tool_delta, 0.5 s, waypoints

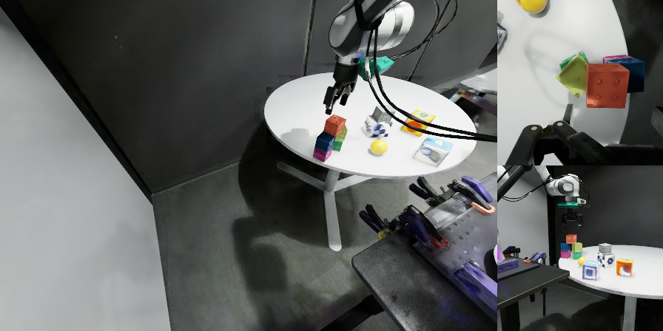R 291 400 661, -2 100 0, -76 -1 -65, 88. Camera 598, -5 71 70, 100 7 0

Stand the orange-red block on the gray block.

R513502497502501500500
